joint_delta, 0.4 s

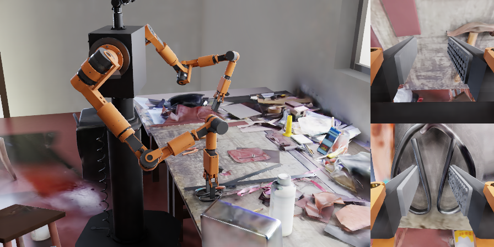R joints 135 -75 -124 -80 36 110 8, 422 -243 23, 1 1 -100, 40 -92 0, 36. L joints -121 -55 112 -86 -54 121 -39, 408 542 144, -33 -10 -94, 31 -95 -1, 37. Camera 474 -1776 895, -10 93 -34, 99 10 0

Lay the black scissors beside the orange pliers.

R455538526386520561532464 L500500500500500500500502
